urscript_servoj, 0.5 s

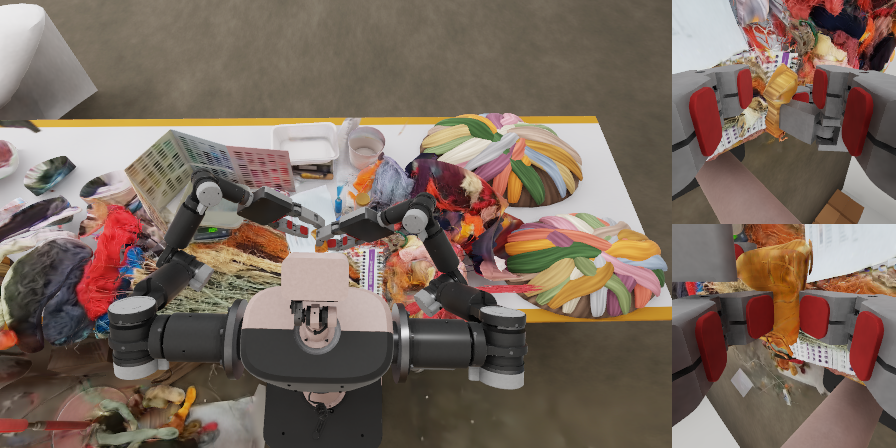R joints -61 104 -125 98 39 -94 -127, 391 16 237, 0 70 -71, -1 -71 -70, 13. L joints -130 -93 121 -90 -55 92 -52, 432 42 267, 1 -71 -71, 0 -71 71, 64. Camera -170 -33 1473, 46 0 -89, 2 -100 1
servoj([-1.0637, 1.8184, -2.1898, 1.7018, 0.6837, -1.6427, -2.2102]) # right
rq_move(224) # right
servoj([-2.2730, -1.6180, 2.1085, -1.5683, -0.9592, 1.6074, -0.9058]) # left
rq_move(101) # left

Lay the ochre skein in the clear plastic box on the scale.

servoj([-1.0649, 1.8196, -2.1932, 1.6999, 0.6847, -1.6430, -2.2135]) # right
rq_move(225) # right
servoj([-2.2596, -1.6420, 2.1310, -1.5356, -0.9334, 1.5759, -0.8917]) # left
rq_move(100) # left
